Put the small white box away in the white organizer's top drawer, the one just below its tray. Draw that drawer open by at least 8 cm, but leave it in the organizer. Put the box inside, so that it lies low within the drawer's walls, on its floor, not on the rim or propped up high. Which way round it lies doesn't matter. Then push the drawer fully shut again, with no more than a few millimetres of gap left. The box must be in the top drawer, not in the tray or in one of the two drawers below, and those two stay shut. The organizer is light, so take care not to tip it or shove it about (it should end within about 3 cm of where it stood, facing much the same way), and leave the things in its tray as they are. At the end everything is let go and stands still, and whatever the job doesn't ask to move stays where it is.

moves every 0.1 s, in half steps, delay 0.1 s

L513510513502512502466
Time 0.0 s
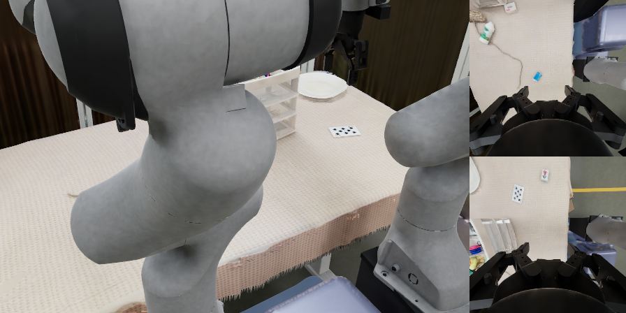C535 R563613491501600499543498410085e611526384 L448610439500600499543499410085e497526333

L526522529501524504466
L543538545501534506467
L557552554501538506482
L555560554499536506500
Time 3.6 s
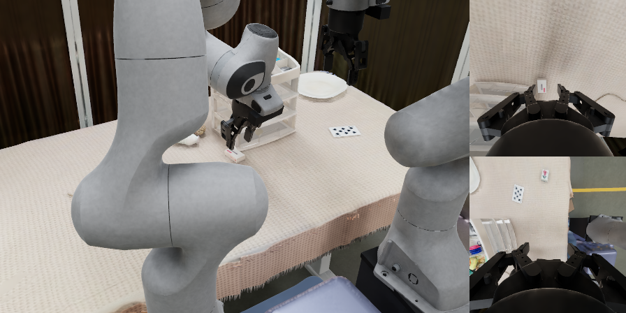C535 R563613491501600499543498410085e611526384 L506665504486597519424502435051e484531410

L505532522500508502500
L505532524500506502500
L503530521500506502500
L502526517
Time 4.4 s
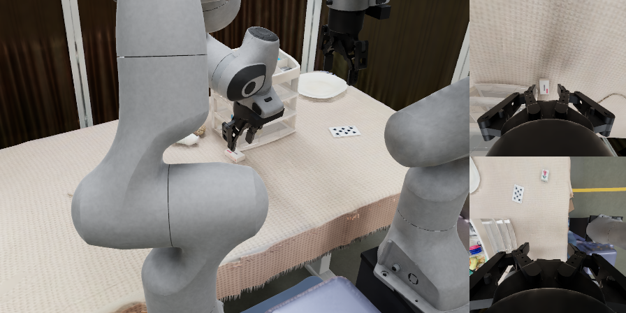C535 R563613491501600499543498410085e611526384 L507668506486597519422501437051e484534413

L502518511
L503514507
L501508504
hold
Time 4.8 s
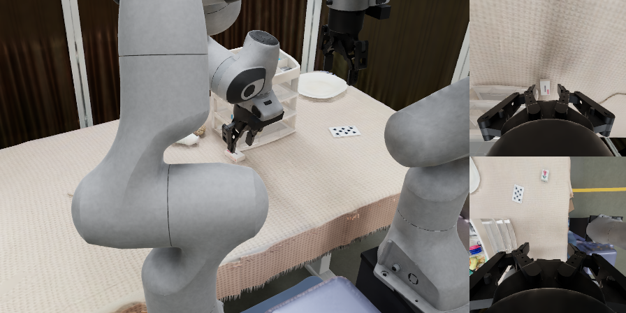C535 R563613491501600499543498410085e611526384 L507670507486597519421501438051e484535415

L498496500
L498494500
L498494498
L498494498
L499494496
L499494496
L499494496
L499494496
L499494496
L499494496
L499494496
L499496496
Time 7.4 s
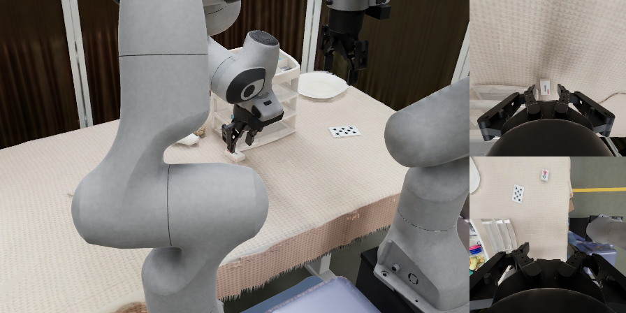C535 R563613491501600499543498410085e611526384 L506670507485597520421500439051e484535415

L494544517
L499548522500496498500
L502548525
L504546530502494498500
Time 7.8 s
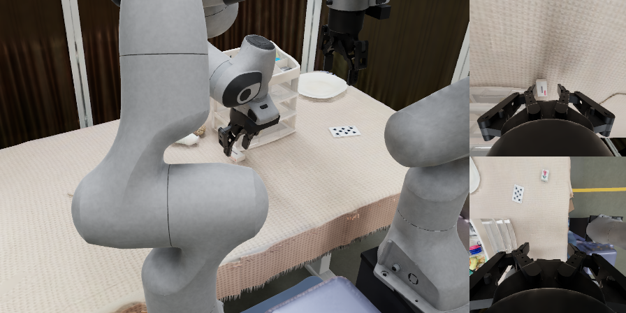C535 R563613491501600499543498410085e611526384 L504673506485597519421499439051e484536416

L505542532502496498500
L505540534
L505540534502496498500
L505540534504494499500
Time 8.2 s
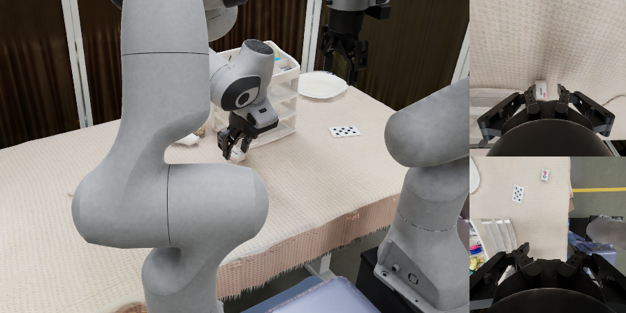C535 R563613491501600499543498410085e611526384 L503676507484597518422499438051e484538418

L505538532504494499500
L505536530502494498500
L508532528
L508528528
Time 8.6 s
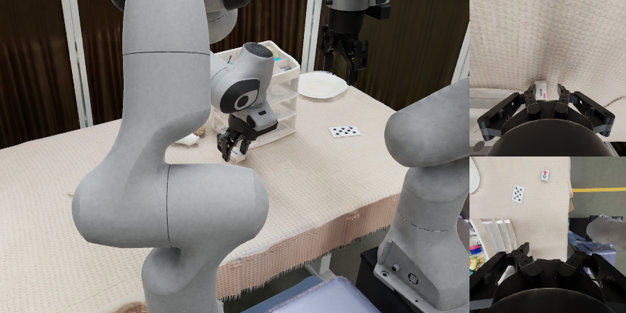C535 R563613491501600499543498410085e611526384 L503678508484597518422499437051e484539420

L506528526
L506528526
L507528524
L505528522
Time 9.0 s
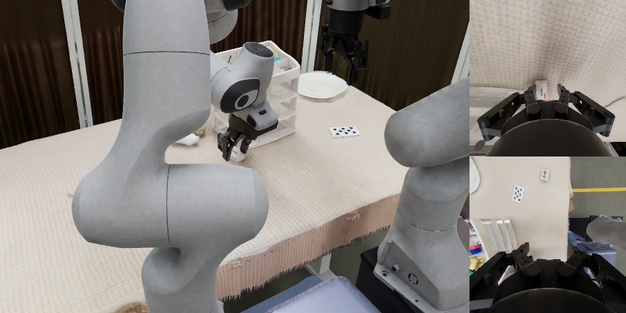C535 R563613491501600499543498410085e611526384 L503678509484597519423500436051e484540420

L503526515
L500522508
L501508504
hold
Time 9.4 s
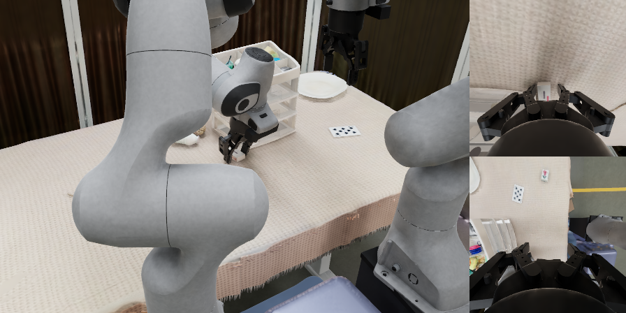C535 R563613491501600499543498410085e611526384 L504682511484597518424500435051e484543423

hold
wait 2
R491512510504490499461 L500496500502502498460
R483524521511478498461 L500496500502502498460
R477536528515466495463 L498496498500500498460
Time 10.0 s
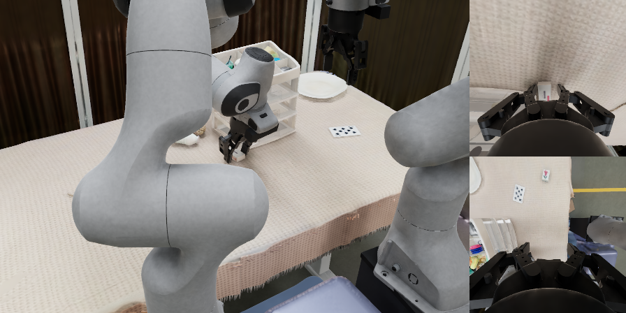C535 R563612492501600500544500410076e611526384 L504681511484597519423500436043e484543423

R473550529518458492478 L498494491500500500464
R500500500500500500500 L500500500
R500500500500500500507
R504492499500504500507
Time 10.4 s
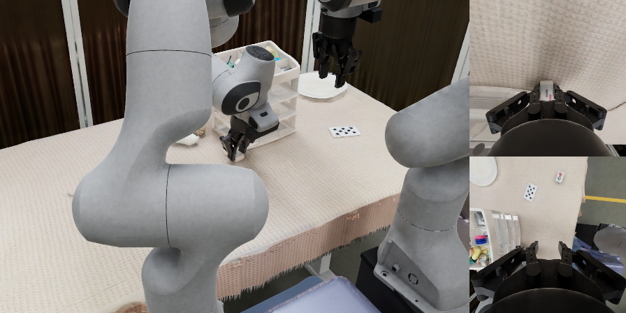C535 R560615495501600507554506416046e611525385 L504681512484597519423501436028e485542423

R502494500500500500506 L500500500500500500514
R502498498
R503498497
R503498497 L500500500500500500495
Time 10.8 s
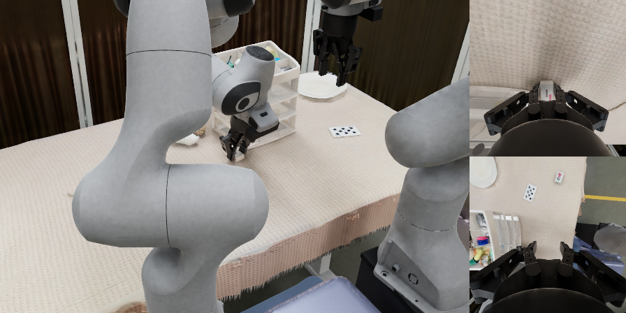C535 R560614495500600507553506416053e611525385 L504681512484597519423500436042e485543423

R503498497 L500496498500500500486
R503498497 L500496498500500500487
R503498497 L499494494
R503500497 L499494494
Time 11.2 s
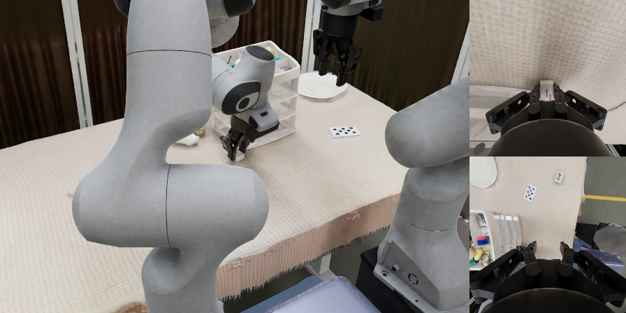C535 R560614495500600507553506416053e611525385 L504681513484597520423501436029e485543424

R503500497 L499494494
L499494494
L499494494
L499494494
L499494494
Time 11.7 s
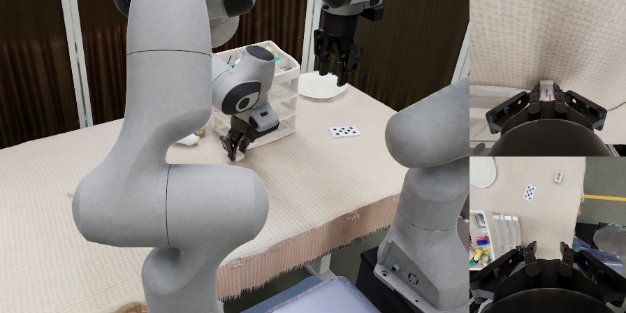C535 R560614495500600507553506416053e611526385 L504681513484597520423501436029e485543424

L499494494
L499494494
L499494494
R491512510504490499493 L498480489
R483524519511478498493 L497468487
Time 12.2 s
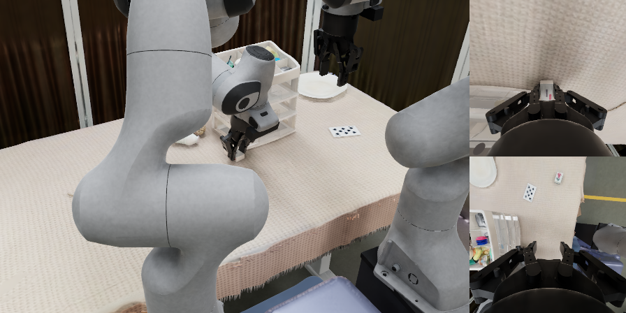C535 R560614495501600507554505416053e611526385 L504681513484597520423501436029e485542423

R475536527515466495493 L496440481
R472550533519458496500 L492416472
R470556532518458494500 L488396462498508500500
R472556533517458496500 L484386453496516499500
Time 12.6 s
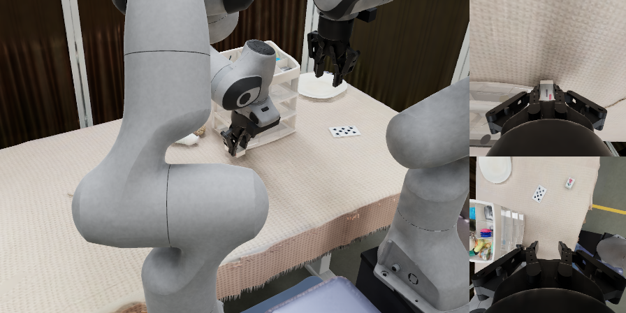C535 R558616498501599515566511426046e612525386 L505676513485597521423502436029e484540420

R477548528513466495500 L482398453494518501500
R477544530513466495500 L479400448494522501500
R477544530513466495500 L481404448494524501500
R477540528513470497500 L484416451494522499500
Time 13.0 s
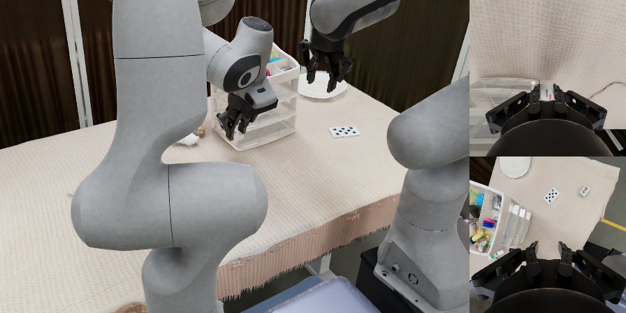C535 R555621502500597524579514440046e611524389 L503661510487597522418502443029e482532410

R475544527513468497500 L484414451494522501500
R475546527513466495500 L485410449494524501500
R478544524511468496500 L486418454494522501500
R478546526511468496500 L486412452494524499500
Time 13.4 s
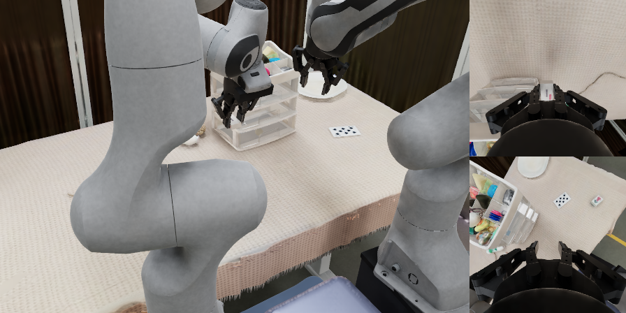C535 R551625505498595531588516455046e610523392 L502649506489597521412501452029e483526400

R475548527513466495500 L484408451494526499500
R480544526513470497500 L486420454496524499500
R479548528513466497500 L486420454496526499500
R480550532515462495500 L488424454496528499500
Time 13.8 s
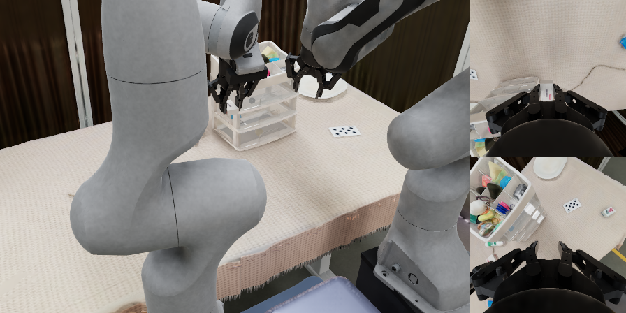C535 R547630508494592538595517474046e606521398 L500636502493597521407501463029e485521388

R479554536518456494500 L491434457494532499500
R479558538518456494500 L492444461494534499500
R477562538518454494500 L495464470496524499500
R475562539518454494500 L496480474497514497500
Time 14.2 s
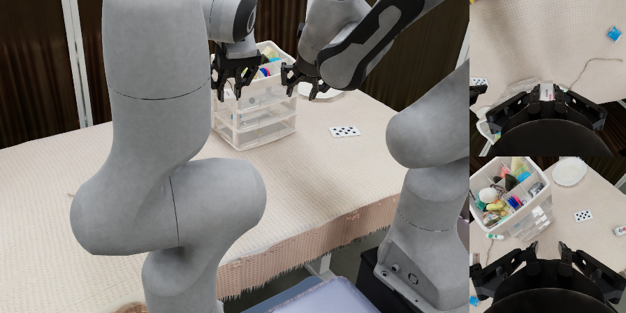C535 R543634513488587547599515498046e600519405 L499627499495598520403500477029e487520381

R472560541516454493500 L497492479497508497500
R472558543515456495500 L498498481497506497500
R465550547515458497500 L498496481497504497500
R457546552516454500500e388522606 L500496484497504497500
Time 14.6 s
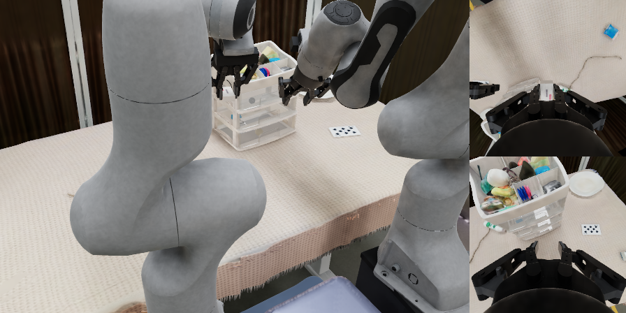C535 R542640516483584551598509518046e589518412 L498627498495598520402500479029e487519379

R453544555521446499500e409524619 L499494485
R454542557523444499500e427528629 L498492489
R457536554520450503500e449526624 L498494491
R456530556518454504500e460526622 L499496496
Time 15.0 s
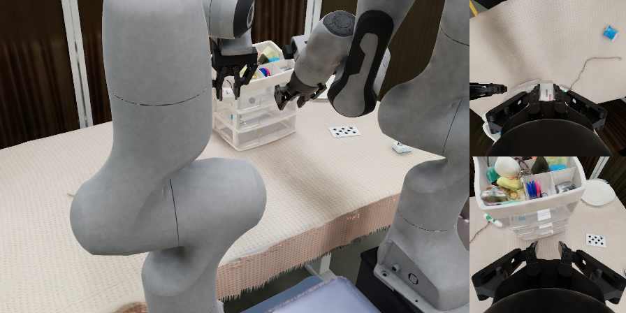C535 R539645519479582553594503534046e577521420 L498626497497598519402500481029e487519378

R456522556517460508500e470526614
R459512554516466510500e479524602
R464502551514474509500e485522585 L502504502
R471496547512480509500e491518566 L502504502
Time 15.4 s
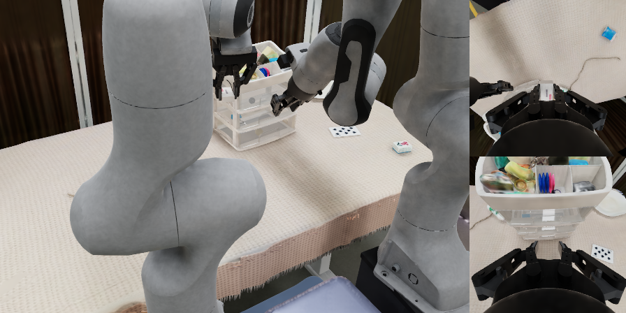C535 R535650523471581552587499549046e570524430 L498626496496598519402500481029e487519377

R478492542510490509500 L502502502
R481490537508496508500 L501502504
R481492530507498506500 L501502504
R484492525507500504500 L501502504
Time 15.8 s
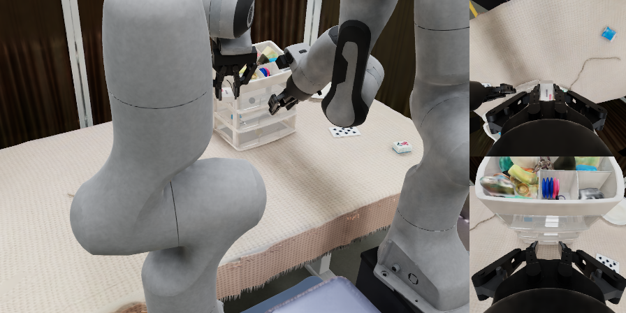C535 R533651527466579552584500554046e569525437 L498626496496598519402500481029e487519377

R487492522505500505500 L501502504
R489490520505500505500e493506511 L501502504
R492488519505502507500 L501502504
R494488519505502507500 L501502504
